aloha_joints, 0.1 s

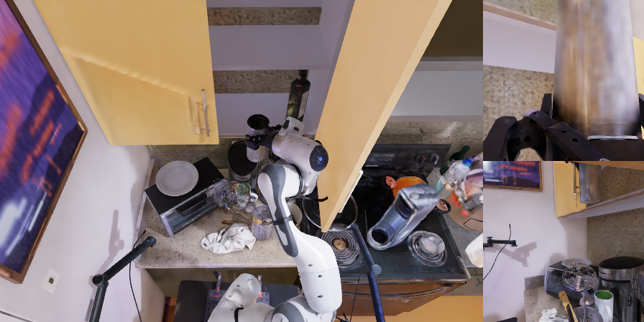R joints 55 -52 -42 -107 -13 125 -26, 510 -81 710, 74 46 -49, -53 85 0, 77. Camera -254 -26 1528, 61 0 -79, 0 -100 0
[0.960, -0.908, -0.740, -1.866, -0.227, 2.180, -0.449, 0.92]

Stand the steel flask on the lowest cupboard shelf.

[0.949, -0.822, -0.748, -1.735, -0.237, 2.141, -0.397, 0.44]
